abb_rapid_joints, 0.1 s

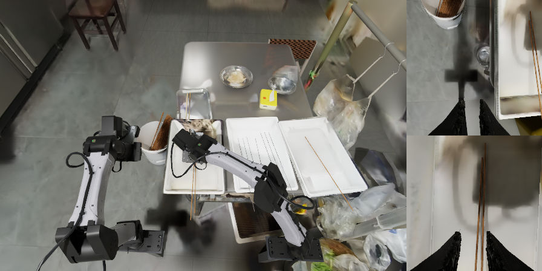R joints 56 132 121 -58 16 50, 336 104 113, 42 13 -90, 6 -99 -12, 28. L joints 7 72 73 -67 11 4, 281 315 215, 40 -14 -90, -2 -99 15, 18. Camera -105 41 951, 55 3 -84, 5 -100 0
T_ROB_R: MoveAbsJ [55.6,131.6,121.1,-58.2,15.7,50.1], vmax, fine, tool0;
T_ROB_R: g_MoveTo 28.2;
T_ROB_L: MoveAbsJ [7.1,72.4,73.1,-67.4,11.1,3.8], vmax, fine, tool0;
T_ROB_L: g_MoveTo 18.1;

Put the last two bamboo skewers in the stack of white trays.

T_ROB_R: MoveAbsJ [56.1,133.9,122.7,-58.5,17.7,51.5], vmax, fine, tool0;
T_ROB_R: g_MoveTo 28.6;
T_ROB_L: g_MoveTo 17.5;
